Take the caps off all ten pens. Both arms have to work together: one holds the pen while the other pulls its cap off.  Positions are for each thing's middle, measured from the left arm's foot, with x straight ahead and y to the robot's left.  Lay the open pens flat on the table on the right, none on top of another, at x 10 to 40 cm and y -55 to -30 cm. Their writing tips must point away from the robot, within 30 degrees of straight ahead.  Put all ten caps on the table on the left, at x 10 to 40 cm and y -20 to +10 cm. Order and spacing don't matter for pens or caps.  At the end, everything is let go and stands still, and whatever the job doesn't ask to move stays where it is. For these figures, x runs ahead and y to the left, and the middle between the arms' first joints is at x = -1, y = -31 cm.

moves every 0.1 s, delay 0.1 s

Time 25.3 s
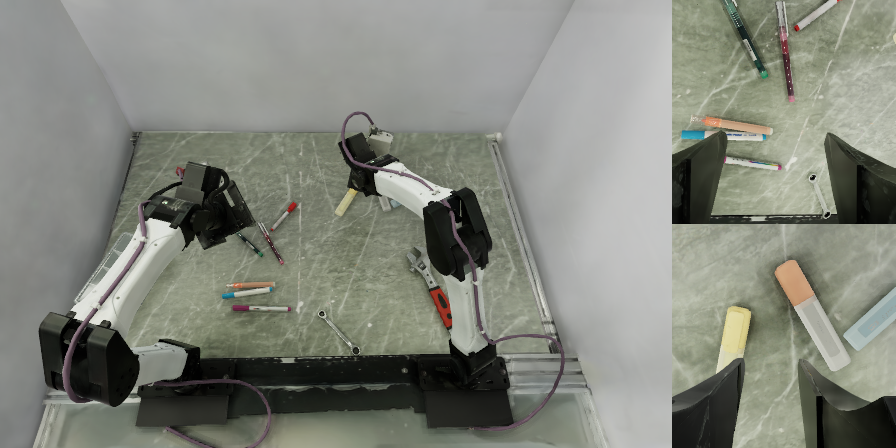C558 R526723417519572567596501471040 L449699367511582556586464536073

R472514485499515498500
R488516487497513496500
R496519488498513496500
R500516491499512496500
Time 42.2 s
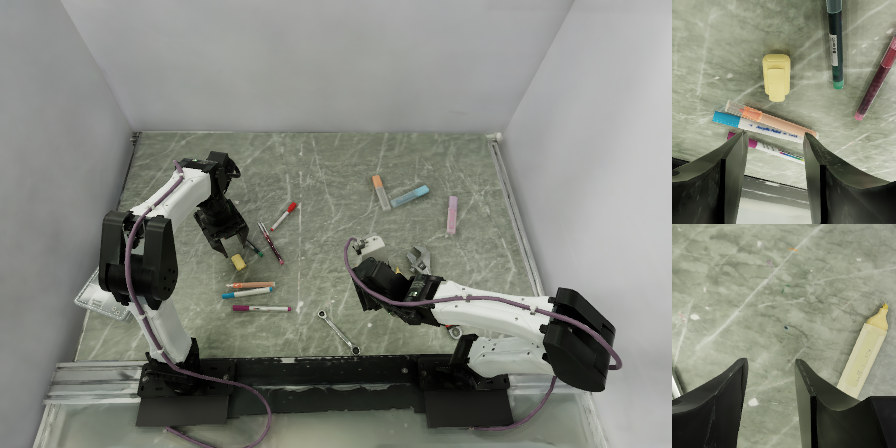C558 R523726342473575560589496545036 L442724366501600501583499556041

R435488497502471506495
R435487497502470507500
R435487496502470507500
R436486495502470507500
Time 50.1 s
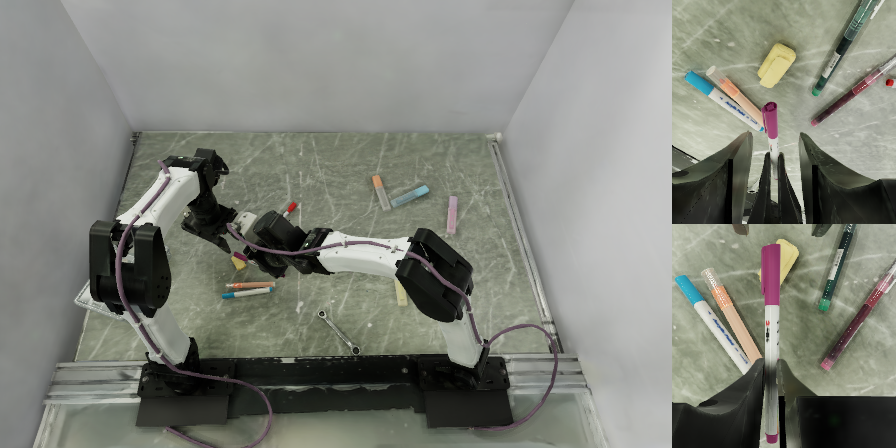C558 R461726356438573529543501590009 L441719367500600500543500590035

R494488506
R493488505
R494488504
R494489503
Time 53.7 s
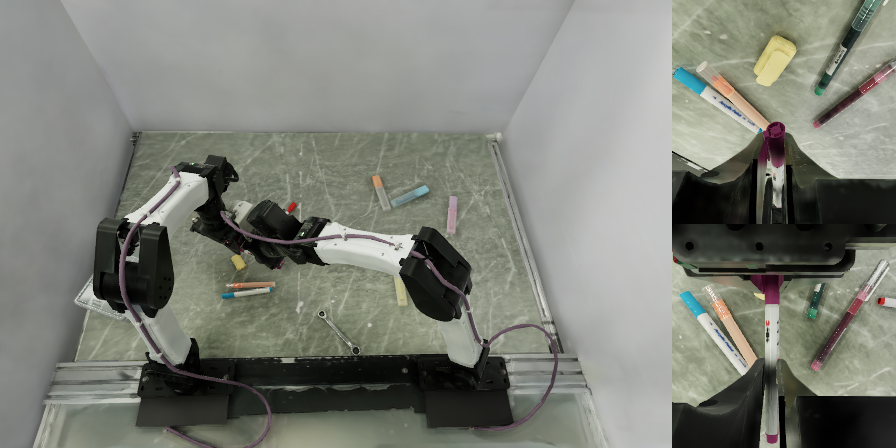C558 R459719358439573530545500589009 L445723365500600499544501590012

R557505480490503484492 L446502534508498509490
R553506493494506490492 L466518521503502504490
R553504506497512495492 L484533509498506498490
R552501514500518499492 L492539504495507494490
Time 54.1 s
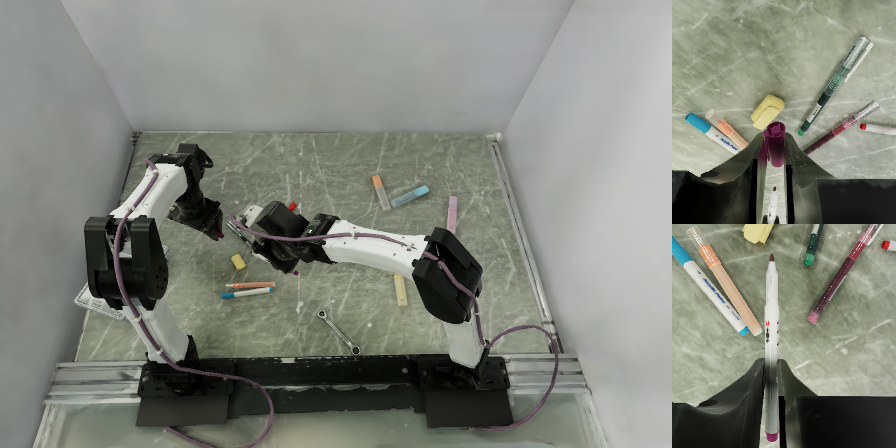C558 R469719354449582526546500589009 L430721374493600506538497593012

R548497518502522501492 L495540503495506493490
R543496520504523503492 L495539504497505493490
R540494521505524504492 L497536504500504495490
R540495523506524505492 L498534505502503497490
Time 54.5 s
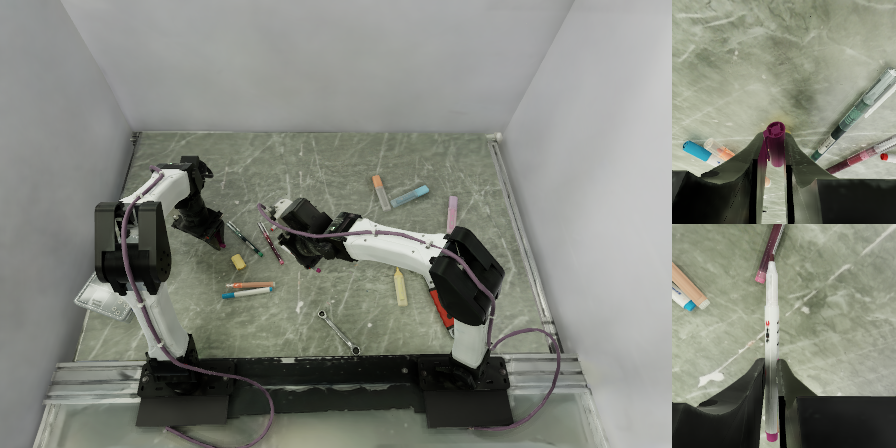C558 R485722360458583536563499577009 L429734373498600498542502591012

R542496523506525504492 L497523506503502498490
R542496523506525504492 L496513508503502499490
R542496524506525504492 L496504507503502499490
R542497523506525504492 L495501506
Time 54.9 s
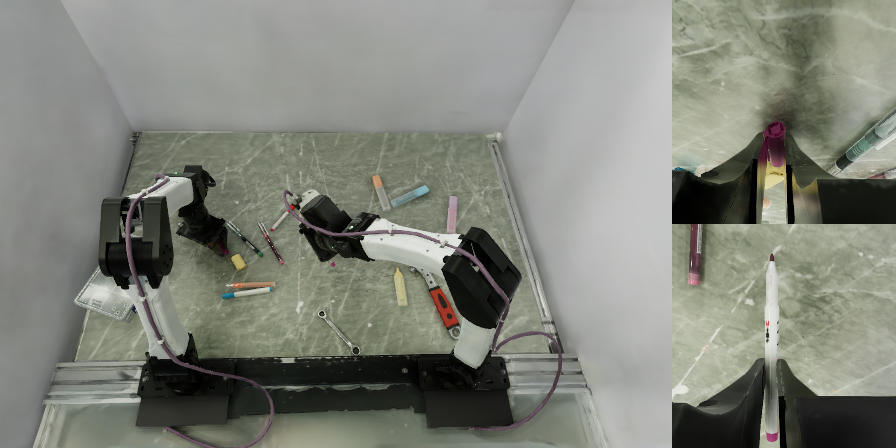C558 R495723366464581547577498563009 L430741373500600498543502590012

R543497523506525504492 L495500504
R543497522506526504492 L495500503
R543497522506526504492 L496500502
R543498522506526504492 L498500502
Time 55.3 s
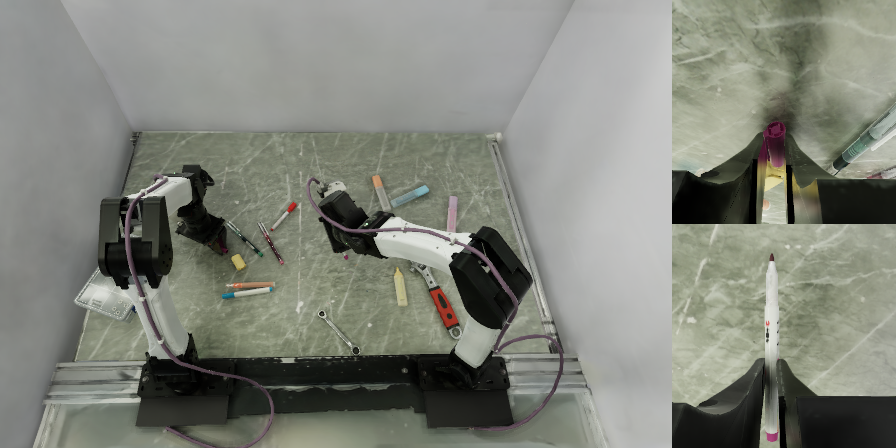C558 R506724374474578557590497544009 L429741374500600500544500590012

R541505520506525504492
R538511517506525503492
R528509509505519502492
R518514504504514501492
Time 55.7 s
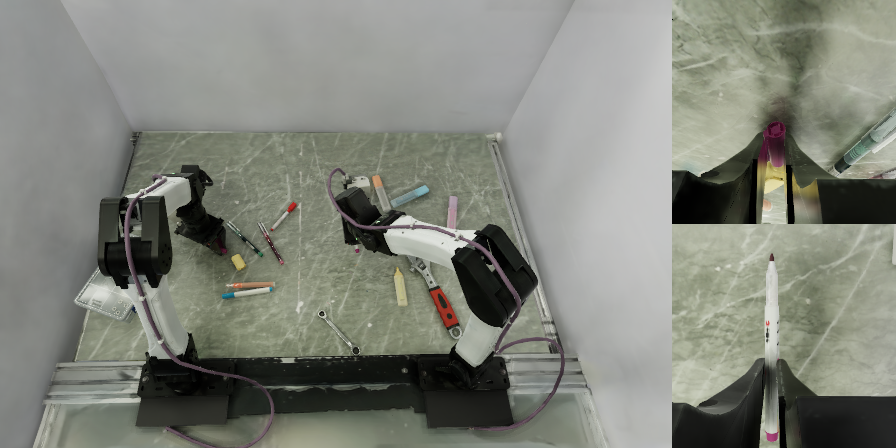C558 R517726382488574566598499519009 L429742374501600500545500589012

R511520500503511501492
R510526498502509500492
R510529495500508499492
R510525495499506498492
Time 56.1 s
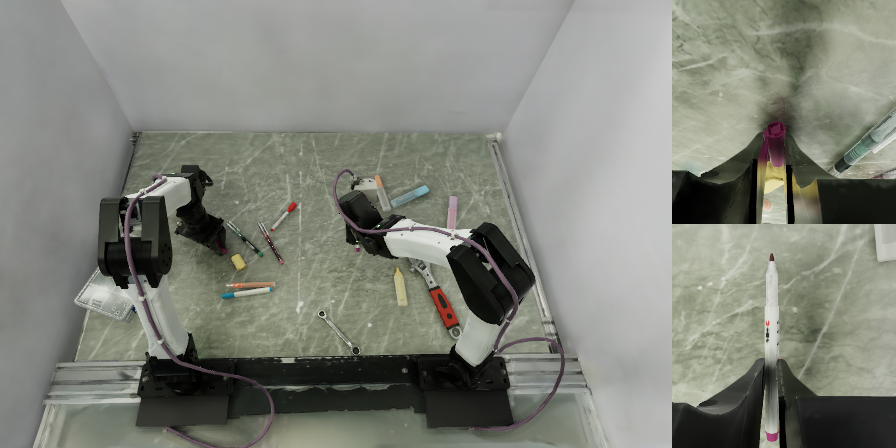C558 R519729384492571570600502510009 L429742374501600500545500589012

R508519496500504498492
R508517496500503498492
R509518494500502498492
R510520493499502497492
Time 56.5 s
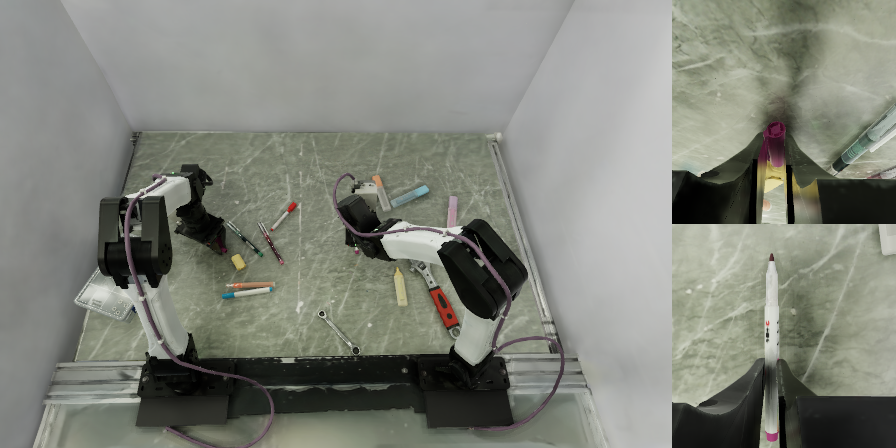C558 R519733385493571570600502507009 L429741374501600500545500589012

R510520493499502497492
R509517493499502497492
R509514493499502497492
R509511493498502497492
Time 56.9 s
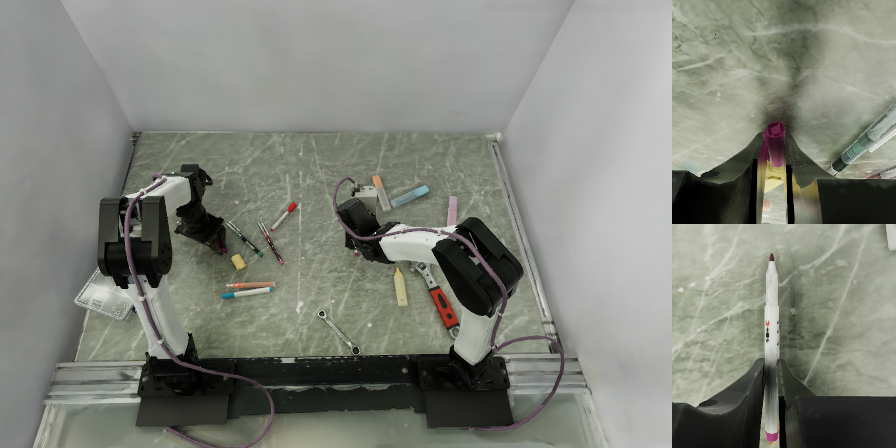C558 R519736385494571571600502507009 L429741374501600500545500589012

R509510493498501497492
R510510492498501497492
R509510492498501497492
R508509492498501497492
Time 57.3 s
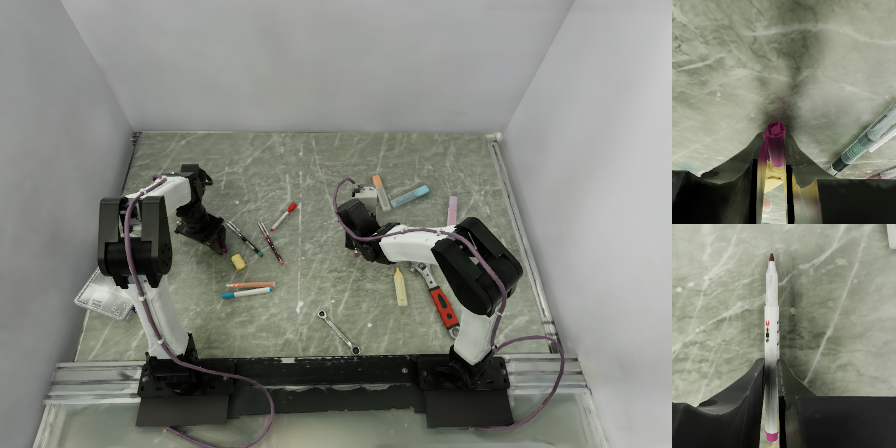C558 R519737384494571571600502506009 L429741374501600500545500589012

R506505495
R504502498
R502501498
R502501498
